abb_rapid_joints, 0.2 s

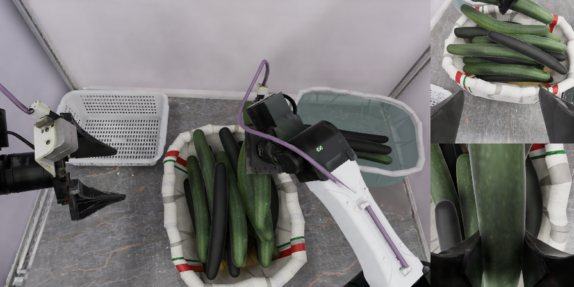R joints 34 112 133 -81 10 28, 357 -80 286, 50 14 -86, 9 -99 -11, 36. L joints 6 88 118 -89 68 56, 279 191 414, 29 -90 -31, -95 -31 2, 87. Camera 70 20 888, 49 -1 -87, 0 -100 1
T_ROB_R: MoveAbsJ [33.6,112.2,133.0,-80.9,10.1,27.9], vmax, fine, tool0;
T_ROB_R: g_MoveTo 35.6;
T_ROB_L: MoveAbsJ [6.4,88.1,118.1,-88.9,68.3,56.3], vmax, fine, tool0;
T_ROB_L: g_MoveTo 86.6;

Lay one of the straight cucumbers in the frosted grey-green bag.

T_ROB_R: MoveAbsJ [33.4,110.4,133.3,-79.0,9.6,27.8], vmax, fine, tool0;
T_ROB_R: g_MoveTo 20.6;
